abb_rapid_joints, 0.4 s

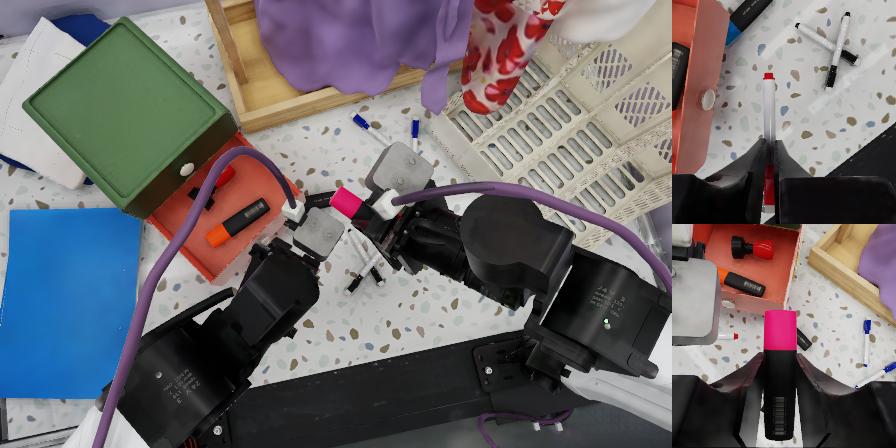R joints 45 61 58 -22 0 -1, 245 -55 260, 63 65 -43, 71 -70 0, 26. L joints -57 76 67 -47 -11 -12, 193 52 173, 46 -36 -81, -66 -75 -4, 8. Camera 147 -4 758, 18 -3 -98, -21 -98 0
T_ROB_R: MoveAbsJ [45.2,61.1,58.5,-22.3,-0.1,-0.6], vmax, fine, tool0;
T_ROB_R: g_MoveTo 26.4;
T_ROB_L: MoveAbsJ [-57.2,76.0,66.8,-46.7,-11.2,-11.5], vmax, fine, tool0;
T_ROB_L: g_MoveTo 8.4;

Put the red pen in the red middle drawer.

T_ROB_R: g_MoveTo 0.3;
T_ROB_L: MoveAbsJ [-43.5,77.9,77.0,-50.6,1.2,11.5], vmax, fine, tool0;
T_ROB_L: g_MoveTo 0.0;
